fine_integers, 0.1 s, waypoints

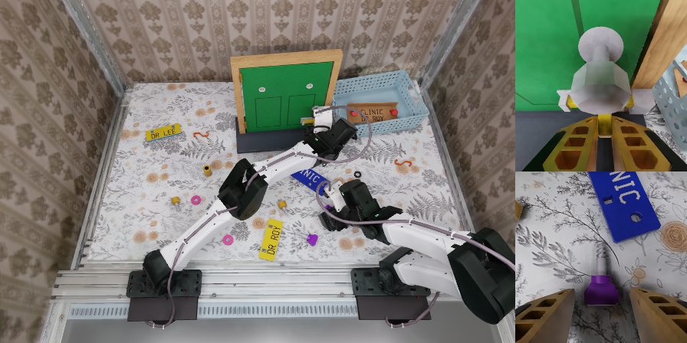R 207 -173 21, 48 32 -82, 55 -83 0, 53. L 487 -144 63, 87 6 -49, 7 -100 0, 12. Camera -181 22 950, 49 3 -87, 0 -100 -3
20728,-17282,2123,-27211,-8208,-8563,5316,48723,-14385,6327,-26807,-926,-15650,1183

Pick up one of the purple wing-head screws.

20765,-17100,1227,-27318,-8078,-8526,5396,48686,-14478,6326,-26988,-941,-15535,0
